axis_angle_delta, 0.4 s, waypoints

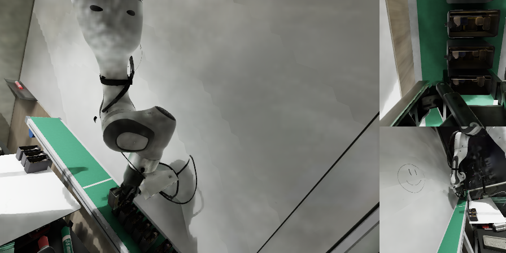R 449 -212 73, 1 0 -100, -100 6 -1, 50. Camera 92 -425 511, 91 34 -23, 41 -79 45

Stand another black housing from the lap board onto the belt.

position: 0.1 0.2 0.2; rotation: 0.78 0.63 -0.04 0.8; gripper: 1.1
